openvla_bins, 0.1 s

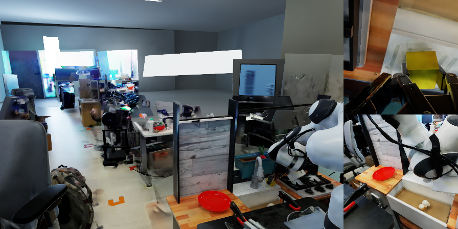R 627 424 1356, -23 80 56, -82 15 -55, 40. Camera 747, 0 -97 -23

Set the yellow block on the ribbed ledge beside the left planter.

128 128 128 128 128 128 1
